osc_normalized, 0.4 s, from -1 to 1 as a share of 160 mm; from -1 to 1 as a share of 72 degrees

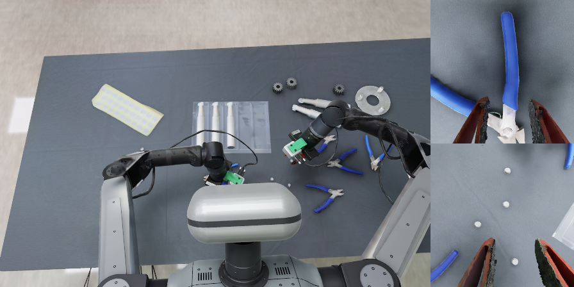R 402 -222 129, -24 43 -87, 87 49 1, 31. L 369 24 30, -5 -9 -100, -85 53 -1, 31. Camera 28 43 1165, 39 -1 -92, -7 -100 -2

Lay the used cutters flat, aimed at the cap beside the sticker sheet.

[0.000, 0.000, 0.000, 0.000, 0.000, 0.000, 0.22, 0.001, 0.007, -0.070, 0.000, 0.000, 0.000, 0.23]
